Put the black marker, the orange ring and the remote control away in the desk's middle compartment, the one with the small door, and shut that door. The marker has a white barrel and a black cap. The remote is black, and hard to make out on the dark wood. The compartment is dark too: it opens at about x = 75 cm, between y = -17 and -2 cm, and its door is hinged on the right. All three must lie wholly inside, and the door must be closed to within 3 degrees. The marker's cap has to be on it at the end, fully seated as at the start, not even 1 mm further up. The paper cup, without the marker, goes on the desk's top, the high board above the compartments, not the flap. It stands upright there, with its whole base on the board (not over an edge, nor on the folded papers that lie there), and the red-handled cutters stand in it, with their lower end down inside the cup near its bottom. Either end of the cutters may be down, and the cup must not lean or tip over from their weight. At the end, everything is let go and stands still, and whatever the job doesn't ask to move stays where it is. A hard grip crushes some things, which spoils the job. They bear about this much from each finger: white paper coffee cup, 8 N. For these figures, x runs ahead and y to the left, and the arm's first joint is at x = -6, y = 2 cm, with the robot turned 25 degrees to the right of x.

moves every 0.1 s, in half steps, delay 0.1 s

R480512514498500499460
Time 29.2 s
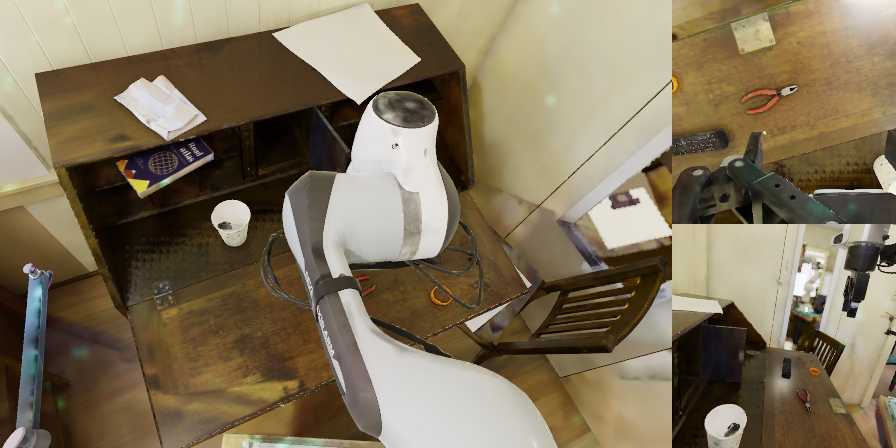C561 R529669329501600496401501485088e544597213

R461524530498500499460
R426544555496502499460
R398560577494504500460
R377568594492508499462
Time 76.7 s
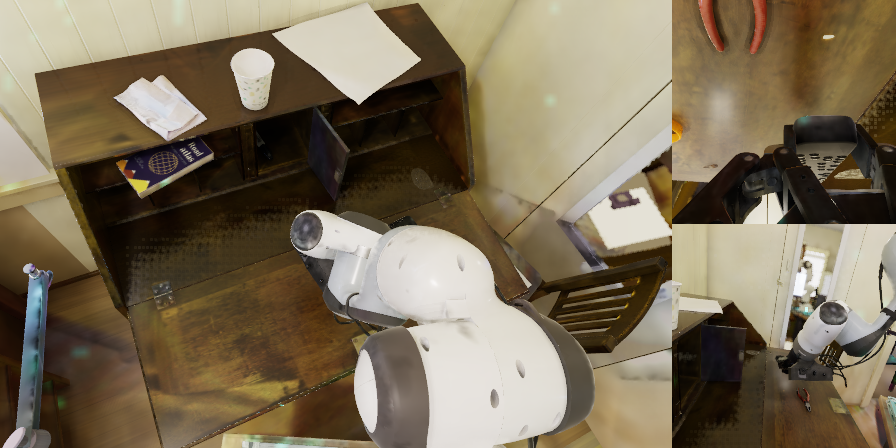C561 R548734366545582535440499580044e544599266

R367428445479422522490
R372450482480418518490
R376468511483418517490
R412484522489438513490
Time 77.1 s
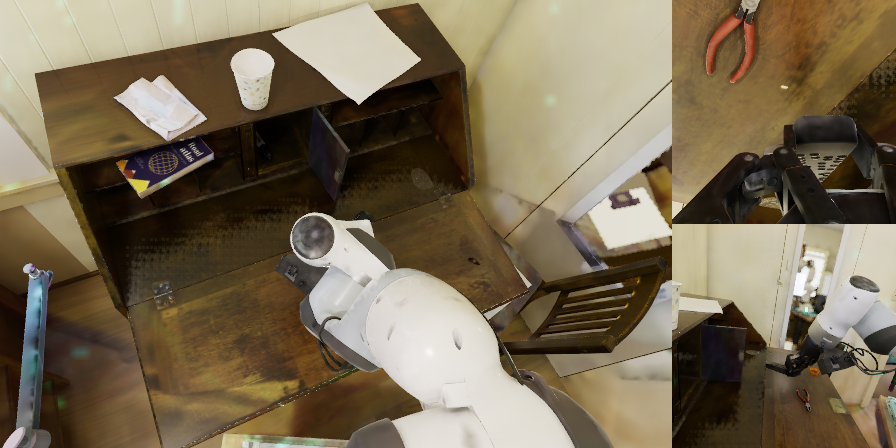C561 R528724359521590538414498551044e541595249

R421500549488438510490
R422512571488434508490
R433516571490446509490
R433524597503440503490
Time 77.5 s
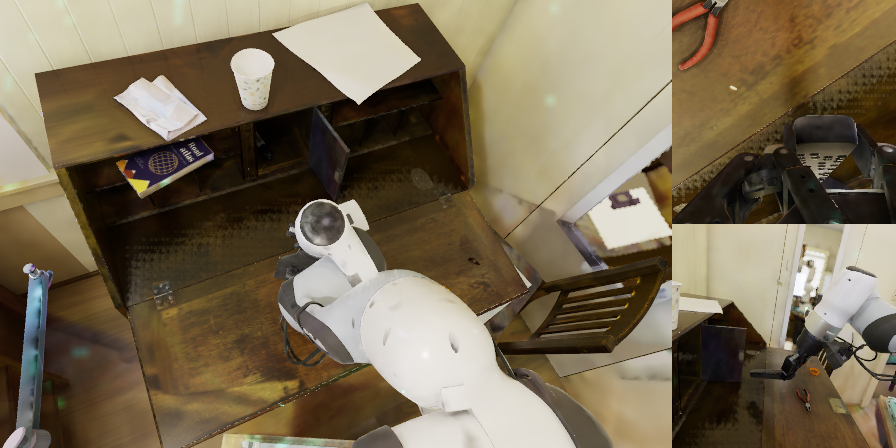C561 R517722362505593536403496522044e541595250

R437530615513434499490
R448532626529432498490
R458534627537438497490
R475532610539452500490
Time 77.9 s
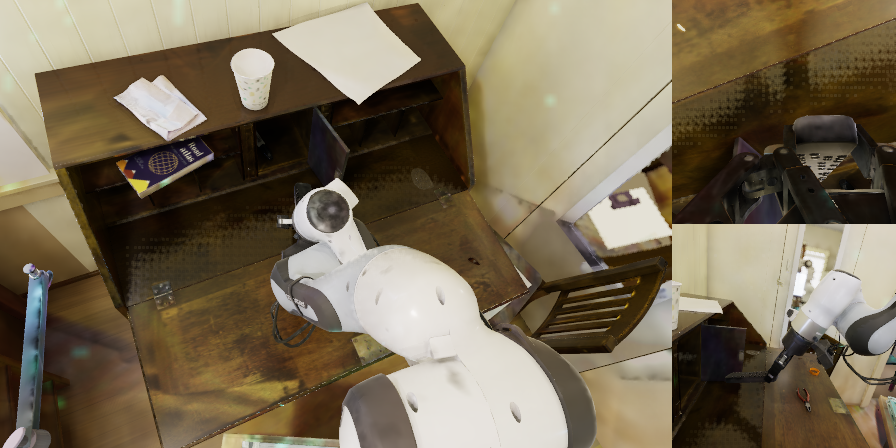C561 R509723374493590543401497490044e541597261

R487530591534464500490
R488524566522478500490
R486514548513486499490
R485506535507492498490
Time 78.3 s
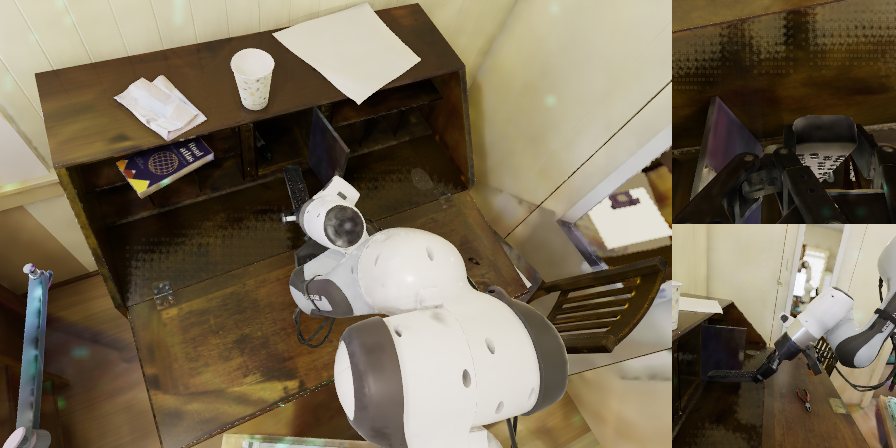C561 R509727383484582554403499474044e540602272

R487502529505494498490
R492502527505494498490
R495504526505496498490
R496506522
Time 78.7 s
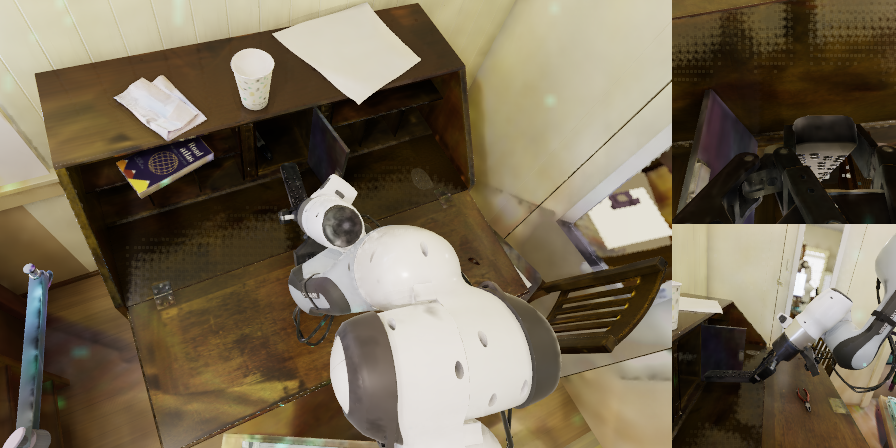C561 R507726385483581556404500472044e539602274

R496508516
R496506509
R498502506
hold
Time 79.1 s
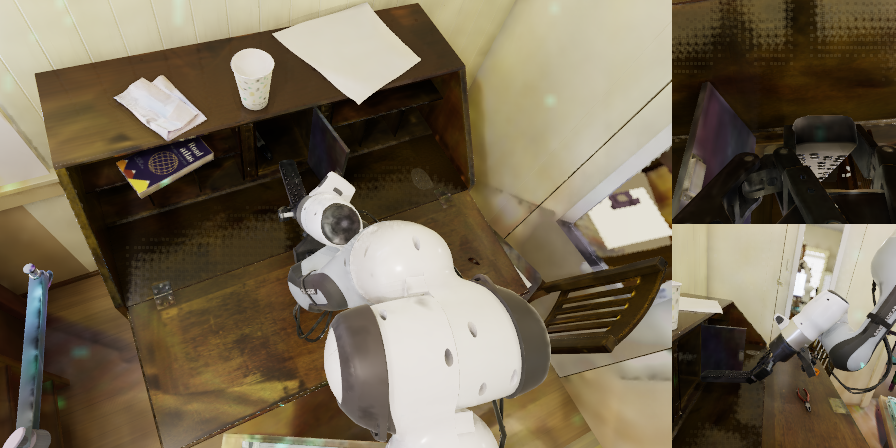C561 R507728387483581556404501471044e538604276

hold
R501496496
R501498496
R501498496
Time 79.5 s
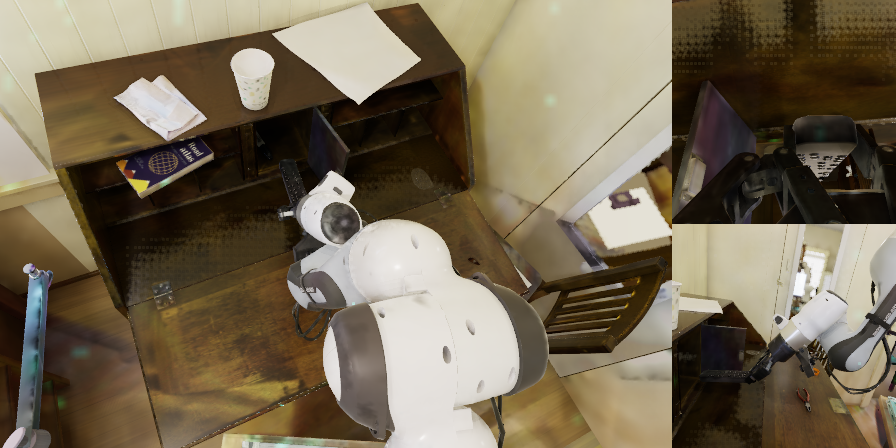C561 R507728388483581557404501471044e538604276

R501498496
R502498494
R502498494
R502498494
R502498494
R502498494
R502498494
R502498494
R501498496
R501498496
hold
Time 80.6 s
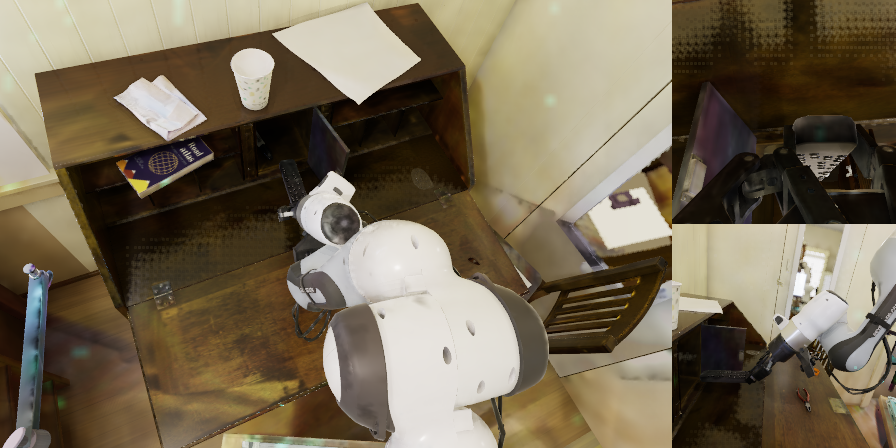C561 R507728388483581556404500471044e538604276

hold
hold
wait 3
R495510524503500499490
R491522546508502497490
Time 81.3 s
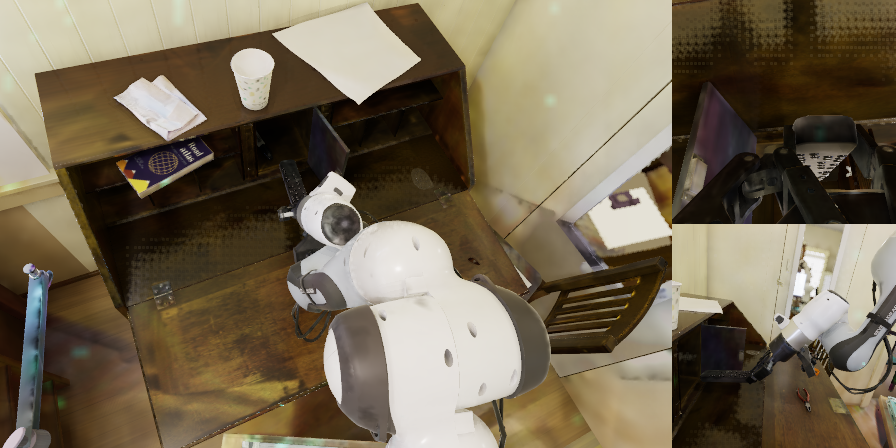C561 R507727387483581557404500471044e537604276

R480540580515504495490
R466560611520504493490
R456576637523502491490
R454586656523502490490
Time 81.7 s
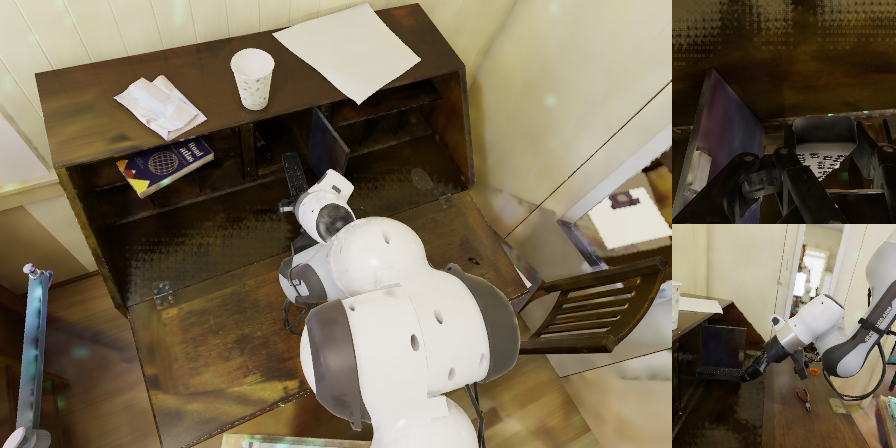C561 R507729394486577562403503475044e531608280

R457584663523502490490
R460580669521502491490
R458570662515500493490
R459560653512500496490
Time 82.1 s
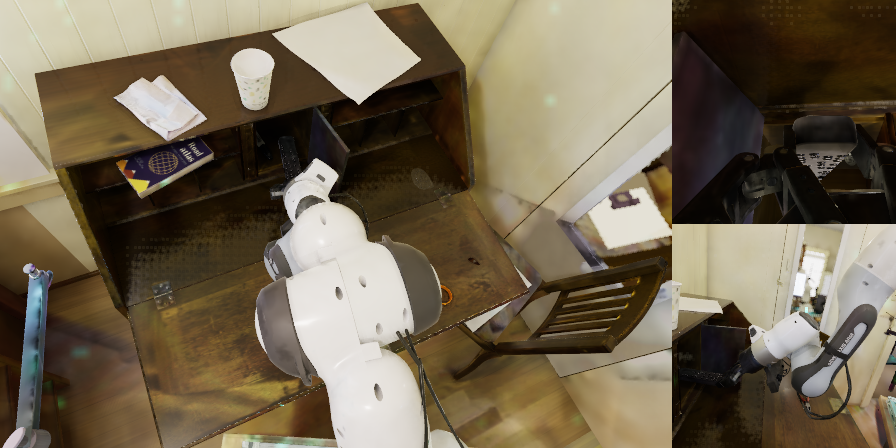C561 R502738413491572569403509477044e519622293

R463554642508500497490
R469552634
R469548621
R471548611
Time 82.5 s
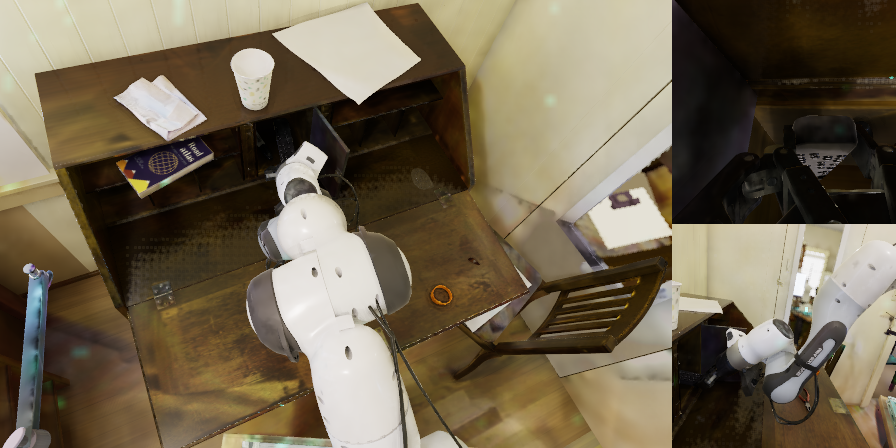C561 R498742430492569572403513477044e515635301

R475544593
R478544580
R483540556
R488536538
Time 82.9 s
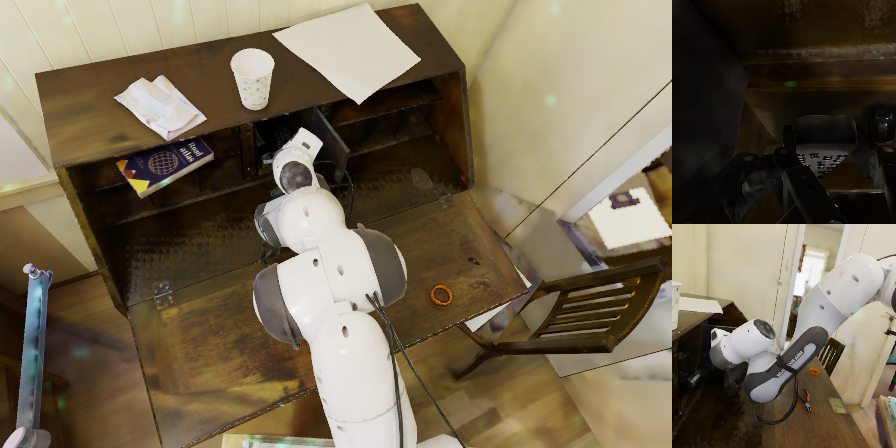C561 R495744442492569572403513478044e516643306

R491532524
R491530518
R492528514
R493528512
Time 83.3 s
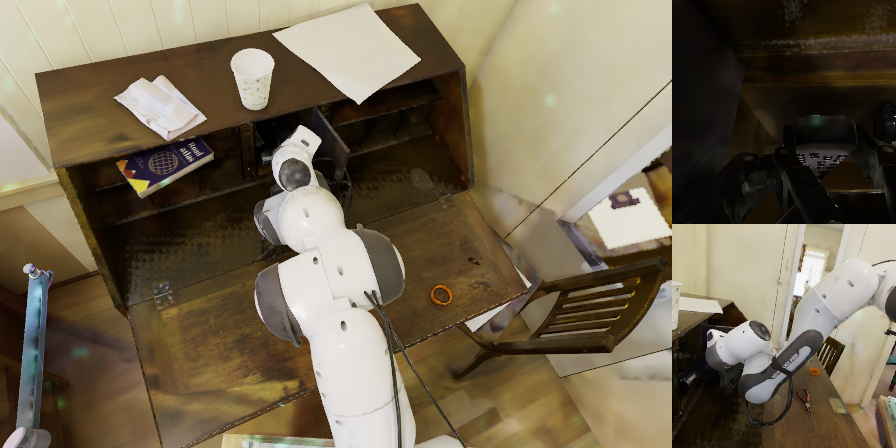C561 R495745444492568573403513478044e517646308

R496522511
R496516509
R498506506
hold
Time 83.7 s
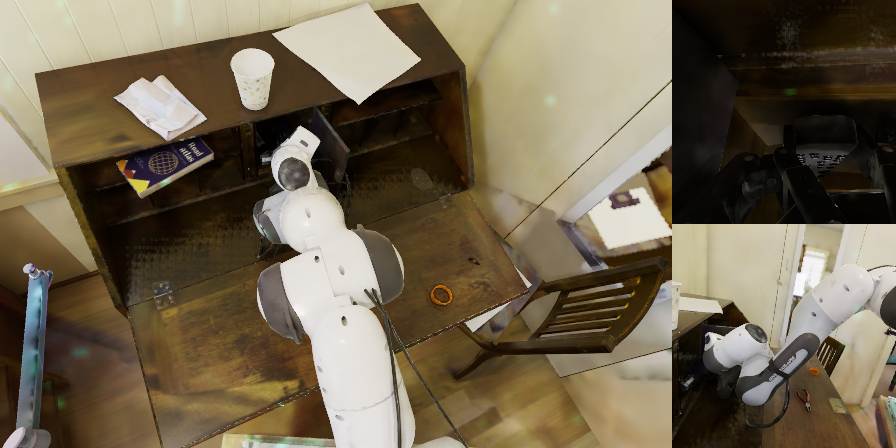C561 R494749445492569572403512478044e517649309

hold
R499496497
R500498496
R500498496
